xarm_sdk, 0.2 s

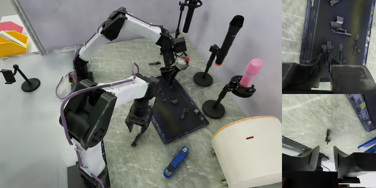R 201 -164 63, -6 -7 -100, 79 -61 0, 44. L 452 66 42, 2 -74 -67, -93 -26 27, 15. Camera 118 -482 741, 19 59 -79, 96 -29 1
right.set_servo_cartesian([201.3, -163.7, 62.7, -179.7, 5.6, 52.4])
right.set_gripper_position(437)
left.set_servo_cartesian([452.0, 65.6, 41.6, 158.5, -43.7, -59.1])
left.set_gripper_position(147)

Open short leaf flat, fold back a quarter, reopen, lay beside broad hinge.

right.set_servo_cartesian([191.8, -175.0, 47.0, -179.5, 9.5, 49.3])
left.set_servo_cartesian([460.2, 65.2, 31.6, 161.7, -43.9, -60.8])
left.set_gripper_position(0)
